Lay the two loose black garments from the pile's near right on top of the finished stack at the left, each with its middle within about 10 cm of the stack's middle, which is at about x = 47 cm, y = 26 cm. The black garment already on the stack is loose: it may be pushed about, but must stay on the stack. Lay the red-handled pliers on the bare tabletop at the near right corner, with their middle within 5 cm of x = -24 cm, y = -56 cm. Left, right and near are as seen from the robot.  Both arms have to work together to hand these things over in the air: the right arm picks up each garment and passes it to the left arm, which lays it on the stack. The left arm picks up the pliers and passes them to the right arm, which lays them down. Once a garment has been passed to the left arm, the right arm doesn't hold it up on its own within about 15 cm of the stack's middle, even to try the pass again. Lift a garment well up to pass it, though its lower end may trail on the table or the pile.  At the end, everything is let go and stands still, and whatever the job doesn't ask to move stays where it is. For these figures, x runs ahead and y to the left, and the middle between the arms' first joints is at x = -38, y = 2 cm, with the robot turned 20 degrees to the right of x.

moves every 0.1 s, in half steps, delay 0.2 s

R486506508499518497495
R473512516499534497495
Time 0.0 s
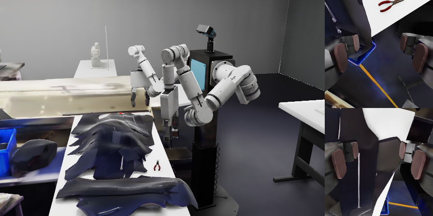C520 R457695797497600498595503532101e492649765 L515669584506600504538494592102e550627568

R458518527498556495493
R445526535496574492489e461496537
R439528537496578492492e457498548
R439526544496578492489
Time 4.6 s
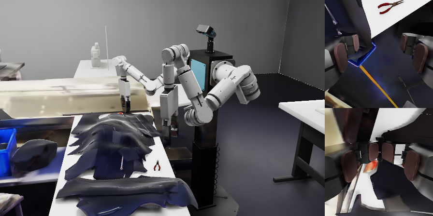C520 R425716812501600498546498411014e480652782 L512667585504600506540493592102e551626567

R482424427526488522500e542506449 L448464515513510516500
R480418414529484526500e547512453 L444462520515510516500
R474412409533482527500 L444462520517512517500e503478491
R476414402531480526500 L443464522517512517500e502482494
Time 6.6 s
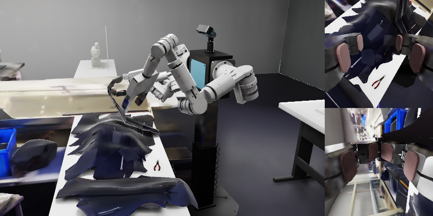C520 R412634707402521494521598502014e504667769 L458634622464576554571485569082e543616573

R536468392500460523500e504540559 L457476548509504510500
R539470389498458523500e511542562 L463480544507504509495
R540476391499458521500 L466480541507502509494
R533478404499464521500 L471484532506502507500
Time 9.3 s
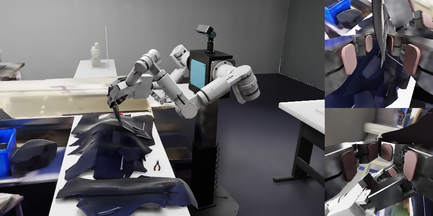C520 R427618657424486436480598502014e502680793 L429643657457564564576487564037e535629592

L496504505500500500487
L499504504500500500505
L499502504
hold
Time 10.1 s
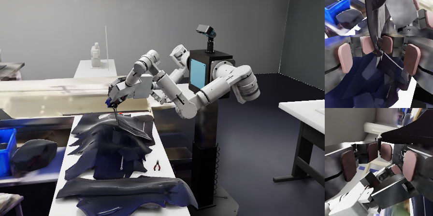C520 R427618657424486436480598502013e502680793 L428644658457564564576487564014e535629593

hold
R502500501500500500519
R503500503500500500519
R508502507502500501521e535518502
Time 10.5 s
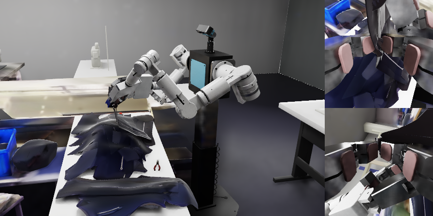C520 R427618657424486436480598502019e502680793 L428644659457564564576487564014e535629593

R513504511502500501515e548524503
R500508528498504499507 L498492493497500503500
R486506544500510500500 L495484483493502508500
R474516578503520492500e549518495 L493464468485504518500
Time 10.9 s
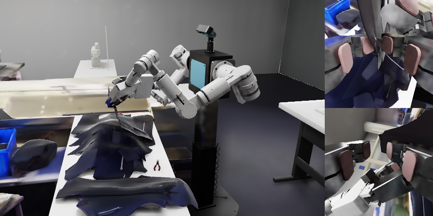C520 R429619658424486436480598502048e508683793 L428644659457564564576487564014e535629592

R464524604503528486505e564518483 L488446453476506525500
R462542610501530473505 L486436446472508530500
R464552604503532463500 L485430441471508532500
R465550600504532461500 L484430439469506531500
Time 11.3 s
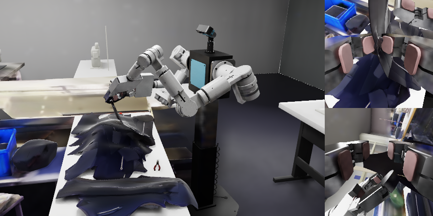C520 R423623677414493449489599506051e517685790 L426635652450565557579507561014e535625589

R465550600501532462500e506460419 L484430439469506531500
R466552603499532461500e481452429 L485432437471508532500e507486481
R472548600501530462500 L486438433474506531500e511496483
R482554606497532461500 L486442429476504530500
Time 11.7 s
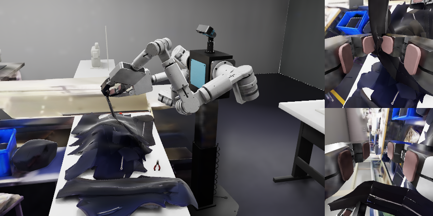C520 R414636701406521473520598508051e523679775 L423621639437563545577540551014e537619583

R493556606493532461500e457446454 L485448424476504530500
R503558601490530462500e439452475 L487454420479504528500
R507556607488530464500 L488460417481502527500
R512556607488530464500 L487464414484500526500
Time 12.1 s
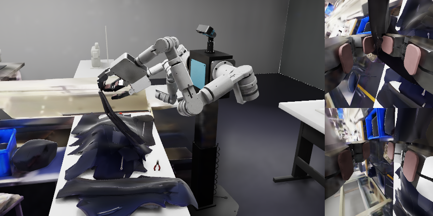C520 R412649724413549494549587497051e517668763 L420608624425555537566565538014e541619578

R516564606486530463500e441462499 L487470414485502524500
R515560605486530463500e427466514 L487470412487502525500
R509556610488532464500 L488468410486500527500e530534483
R521562606486534463500 L487472412485500524500e527532484
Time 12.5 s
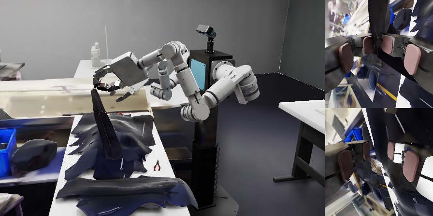C520 R416663747431572506569568475051e507660760 L416599605415542532551582527014e547624571

R529566600483534464500 L487472414487500525500
R541566596481538465500 L488476410487500523500
R552568591479542465500e458490534 L489484409488500521500
R561568584477542464500 L490490407489500517500
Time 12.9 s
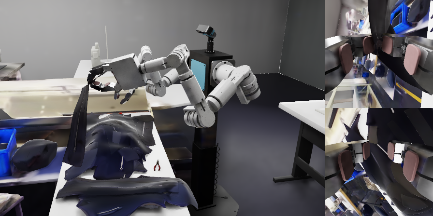C520 R421677769456589511575543450051e495654764 L414591587408528529533593516014e554631567

R567568580476544466500 L490498405492500516500
R559560564480540473500 L490502405495500513500
R552552551484534479500 L493508404496500511500
R551548542487530483500 L493516404497498509500
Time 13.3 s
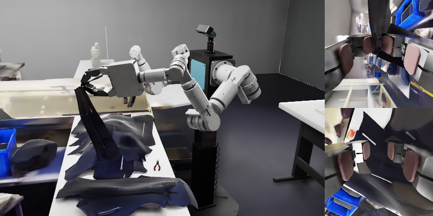C520 R434691786483598505561514422051e488653771 L411589568406517528520598508014e559633563

R552548538489530483500e506516513 L493516404497498508500
R550544533488524485500e509516510 L493516410495500507500
R549542529490516488500 L494512412497500508500
R541530522495506492500 L495512426500498506500
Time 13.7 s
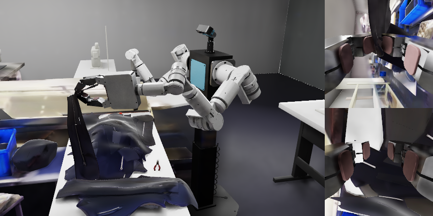C520 R445702795497600497542499409051e488657776 L409593548405511528513599504014e562630560

R534520517496500494500 L496506441500498504500
R518510509e507502494 L498504470e507474488
R519510507498494499500 L500500483e506484489
R516508502498494499500e508500490 L500504489e501490496
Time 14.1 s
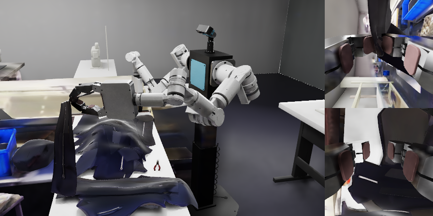C520 R453708800502600493537493407051e490660778 L408595534404507527509600504014e562624557

R519508507498494499500 L500500489499500502500
R514506503498494499500e505500493 L501500492e501492498
R519506507498492499500
R531510507499486497500
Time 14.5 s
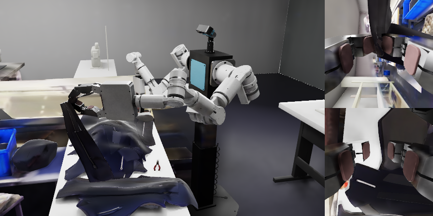C520 R456709801503600492541492409051e491661777 L408595532404507527508600504014e563622556

R528510510499488497500
R515506506498494499500e507500492 Le501496496
R515506506500494500500e509498488
R513504500
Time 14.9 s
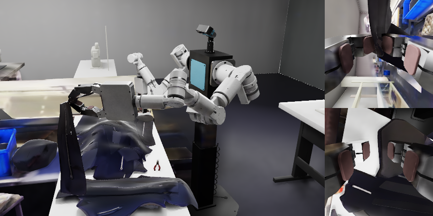C520 R461711802505599491548490413051e493663778 L408595531404506527508600504014e563622556

hold
hold
hold
hold
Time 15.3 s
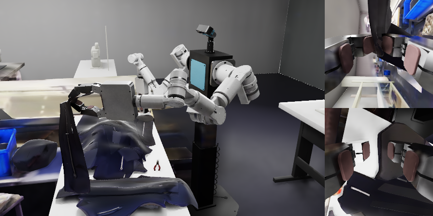C520 R463711803505599491550490414051e494663777 L408595531404506527508600504014e564622556

hold
hold
hold
hold
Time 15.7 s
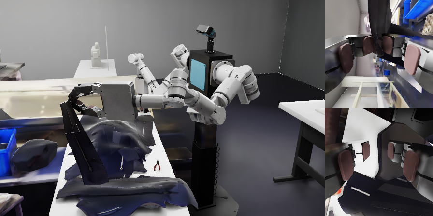C520 R463711803505599491550490414051e494663777 L408595531404506527508600504014e564622556

hold
hold
hold
hold
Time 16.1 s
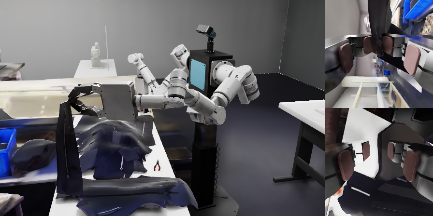C520 R463711803505599491550490414051e494663777 L408595531404506527508600504014e564622556

hold
hold
hold
hold
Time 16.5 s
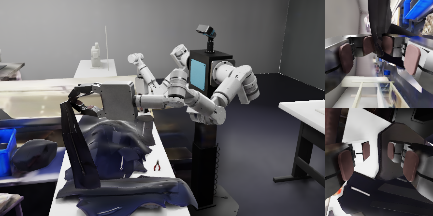C520 R463711803505599491550490414051e494663777 L408595531404506527508600504014e564622556

hold
hold
hold
hold
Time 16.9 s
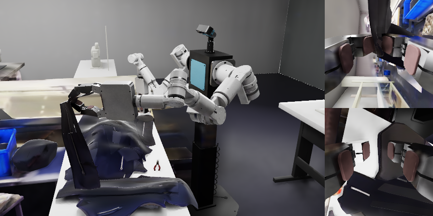C520 R463711803505599491550490414051e494663777 L408595531404506527508600504014e564622556

hold
hold
hold
hold
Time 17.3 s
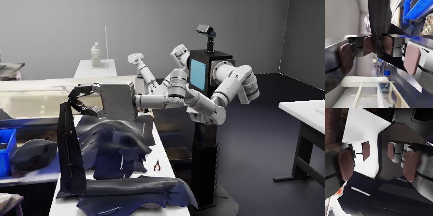C520 R463711803505599491550490414051e494663777 L408595531404506527508600504014e564622556

hold
hold
hold
hold
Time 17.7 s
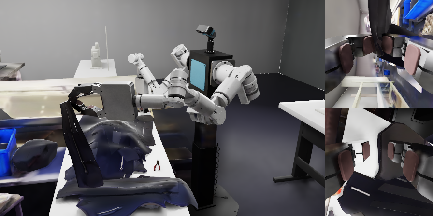C520 R463711803505599491550490414051e494663777 L408595531404506527508600504014e564622556

hold
hold
hold
hold
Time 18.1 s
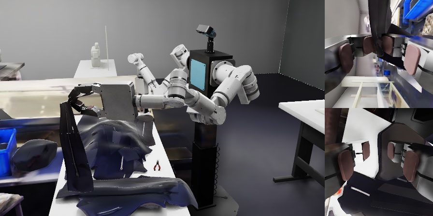C520 R463711803505599491550490414051e494663777 L408595531404506527508600504014e564622556

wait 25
L517516500499502497500
L535530498498504495500
L567554493500504489500
L593572491501504485500
L602582489499506485500
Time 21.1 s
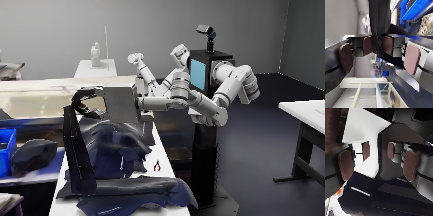C520 R463711803505599491550490414051e494663777 L414599531405510529511599503014e567624554

Re502492488 L602582489497506484500
Re500490487 L601586492497506484500
L599586496497508486500
L597590504495510485500
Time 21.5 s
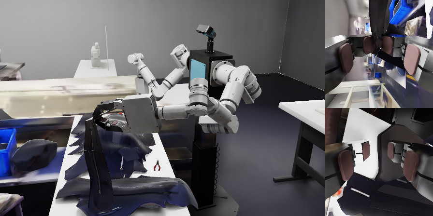C520 R463711803505600491550490414051e494662776 L435616530408520533522597501014e580631550

L595592509494512483500
L590592516491512484500
L586596521490514486500
R504514495500494500500 L585598523489514483500
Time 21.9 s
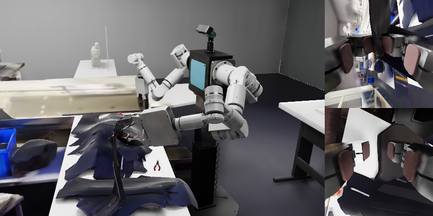C520 R463711803505599491550490414051e494662775 L456635532414533540533594495014e591635547

R505526491500490500500 L585596523489514483500
R508528490500490500494 L581598523488514485500
R510526491498490499494 L576604524490514486500
R506516496498494499493 L568610525488516485500
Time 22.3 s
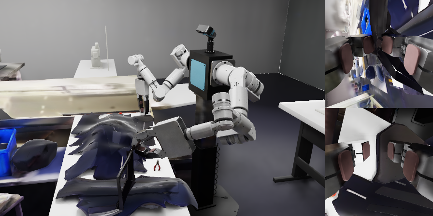C520 R464715802505599491554490416047e497663775 L474656537423545546542589483014e599640547

R502508501500498500494 L563614525488516485500
R500506500500500500494 L556606523490514488500
R500506500500500500495 L551608523490514488500
R500506500500500500493 L532590516493508491500e502532518
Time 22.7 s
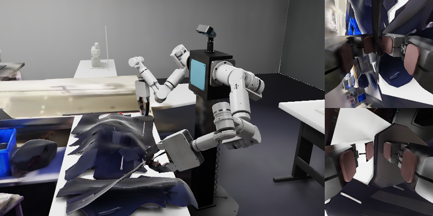C520 R465718801506599491557489419031e500665774 L489678542434557549548582470014e605645549

R500506500500500500494 L518574509498504495500e498530518
R502506501500500500496 L504552508
R502506501500500500494 L501540503
R501506498500500500507 L501520503
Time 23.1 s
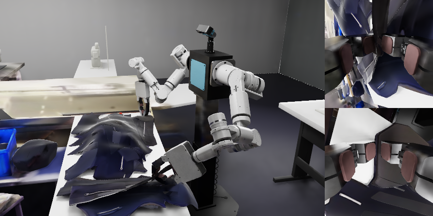C520 R465719801506599491557489419016e500666774 L495696545440563550550578463014e606650552

R500504500 L502504501
hold
hold
hold
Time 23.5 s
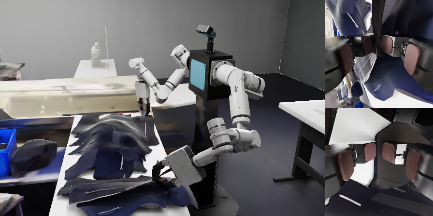C520 R465720801505599491557490419013e501666774 L496700545441563551551578463014e607651553

hold
hold
R501498498
hold
R500498500
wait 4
R500498500 L500500500500500500515
L500500500500500500515
R500498500 L504494495500500500513
R500496500 L509490493500500500513
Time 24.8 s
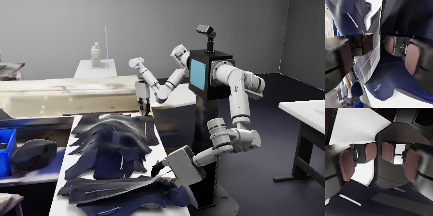C520 R464720801505599491557490419014e501666774 L496700545441563551551578463024e607651553

R500496500 L516482487
R500496500 L522472480500500500507
R500496500 L535456468499500502510
R500496500 L546444457499500502505
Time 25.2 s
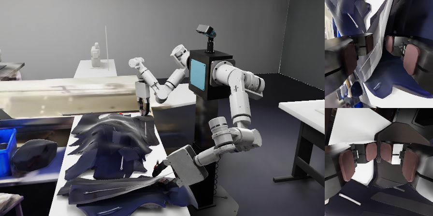C520 R464719801505599491557489419014e501666774 L498698543441563551551578463039e607649551

L534458466
L520474480
L509488493500500500505
Re497504508 L501498496
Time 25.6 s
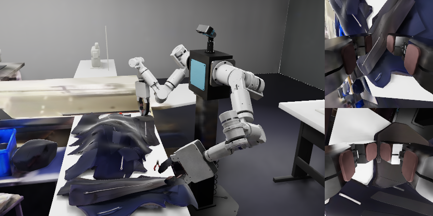C520 R465719801505599491557489419014e500666774 L506689536440563550550578463044e610643547

Re497504508
hold
hold
hold
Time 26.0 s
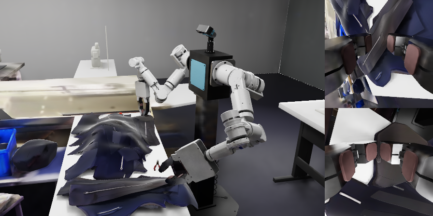C520 R464718801505599491558489419014e500666774 L506688535440562550550578463046e610642547

hold
hold
hold
hold
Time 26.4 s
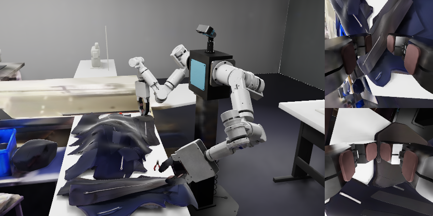C520 R464718801505599491557490419014e500666775 L506688535440562550550578463045e610642547

hold
hold
hold
hold
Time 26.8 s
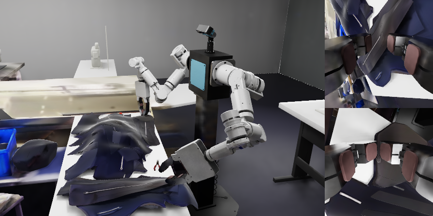C520 R464718801505599491557490419014e500666774 L506688535440562550550578463046e610642547

hold
R490486488506498502500 L495488509506494496500
R482472474511494504500 L487476517513488494500
R471458457516490508500 L475454533526478493508
R464448448519488511500 L466436547537468486508
R459444444520482514500 L463430555540468485506
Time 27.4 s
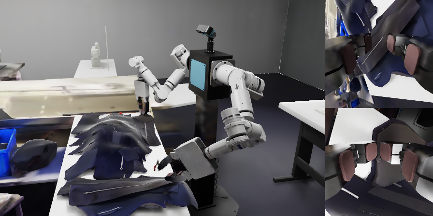C520 R462714797504600497560495420014e501664771 L504684538439561551556579474049e610643548

R453444442522478515500e509488476 L460426558542466485507
R444436432527470519500e507490481 L456430563538470484505
R431424428532460524500 L456434569532474482507
R428422423533458525500 L452440572526480482500e468512512
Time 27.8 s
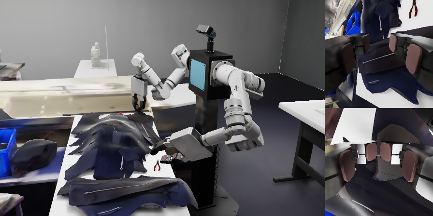C520 R451701784490598516572519433014e505659762 L495666551432552552568571519062e608649551

R428424423534458523500 L451444576523486483500e457502506
R431422421534460523500e486486493 L448446579519490483505
R430422423533460525500e477488500 L449452579515494482500
R432422424531460526500 L449452581513494481500
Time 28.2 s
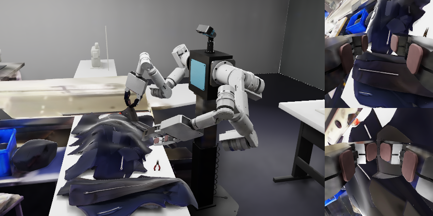C520 R437686769468590531582543461014e507656757 L486655566432551553573557539063e603650552

R438422420530460528500 L449452581513494481500
R449422413525460531500 L449452581513496481505
R457422408520462533500 L447452581513496481505e425458502
R468422403515464535500 L447450581515494482500e420460509
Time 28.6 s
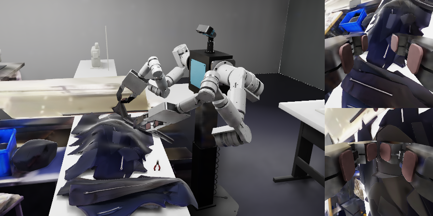C520 R423670751440572535577564498014e504655757 L474646583437555555578540549065e592643550

R477424400511462534500 L446446584515494482500
R482426398508462535500 L448450583513496481505
R482428398508464535500 L448450583513496481500
R484430398508464535500 L449452581515496482500
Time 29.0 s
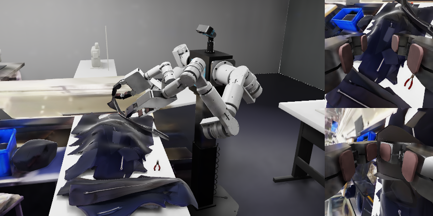C520 R415652729416550520554581525014e504657759 L463636600443558559580522556067e576633552

R487430397508464535500 L447450585515496482500
R498438395509462533500 L449452581516494480500
R506442391507460532500e504546553 L448450583515494482500
R523454391505458532500e514556561 L457458571512496485505e436456547
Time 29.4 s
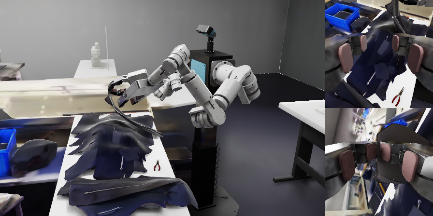C520 R412636706403525496521589540014e502664766 L452626617449559563579503561068e561622557

R536468392504456529500 L465464560509498486500e445462546
R540470391505456527500 L476474542508498490500
R542470392505456527500e495536571 L487482525504498495500
R538474403504460523500e509536563 L494494511
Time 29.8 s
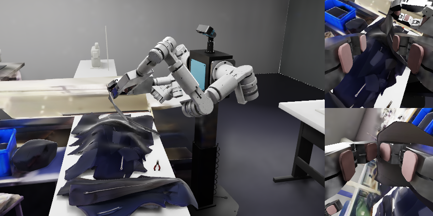C520 R418626681406502465485588545014e501673779 L443617631453558567577489563071e549614566

R536484413503464520500 L499498504
R521488444501478513500
R510492467501486509500e518516515 Le491506512
R504496484500494504500e528520506 Le491508512
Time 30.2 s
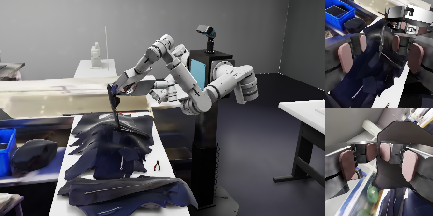C520 R426620660421488439458582538014e498677792 L442616633454558567576487564071e547612567

R497504501
hold
hold
hold
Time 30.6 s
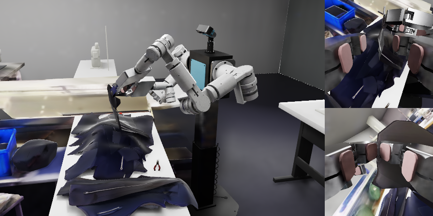C520 R427619656425487436454581537014e500679794 L442616633454559567576487564071e546612569

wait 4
L491510514
L481522527
L467546550500500500494
L453562570500500500494
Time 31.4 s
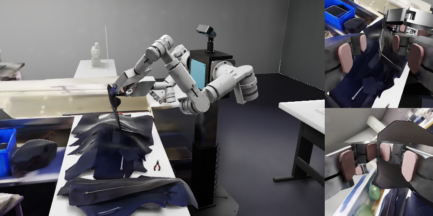C520 R428619656425486436454581537014e500679794 L440618635454558567576487564071e545614570

L460560568501502498490
L466550558501502498491e477534545
L477536540500500500492e482528538
L485522529500500500494
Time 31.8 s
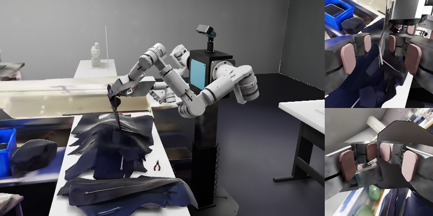C520 R428619656425486436454581537014e500679794 L431629648454559567576487564050e542620576

L493512514500500500487
L496504505500500500487
L497504503500500500485
L496504505500500500488
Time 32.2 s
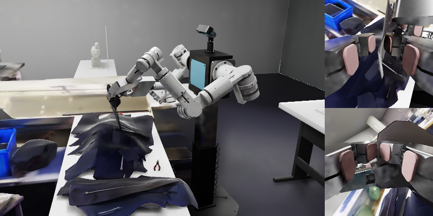C520 R428619656425486436454581537014e500679794 L428633653454558567576487564029e539624581

L498504506500500500505
L499504504
hold
L500500500500502500505e497504509
